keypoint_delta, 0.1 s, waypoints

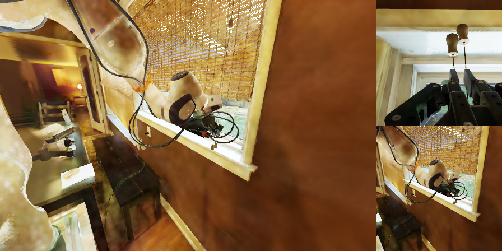R 140 237 592, 49 76 42, -65 0 76, 16. Camera 340, 0 31 95, 100 -1 0

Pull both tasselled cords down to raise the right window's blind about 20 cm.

R499536498489501513510501489
